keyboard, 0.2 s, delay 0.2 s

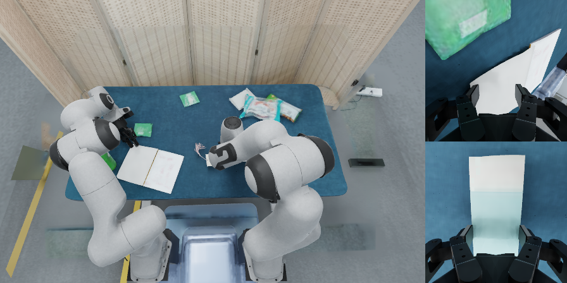R 81 1149 512, 1 100 0, 12 0 -99, 63. L -414 1174 594, 47 67 -58, 71 -68 -21, 51. Camera 1211, 0 89 46, 100 0 0

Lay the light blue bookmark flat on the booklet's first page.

R> a21 s5 q6 x21
